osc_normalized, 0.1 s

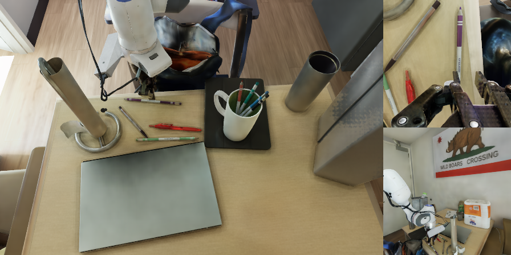R 565 -115 45, 0 1 -100, -98 18 1, 29. Camera 1013 -17 667, -45 2 -89, 6 100 -1

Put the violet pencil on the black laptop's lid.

[0.000, 0.000, 0.000, 0.000, 0.000, 0.000, 0.34]
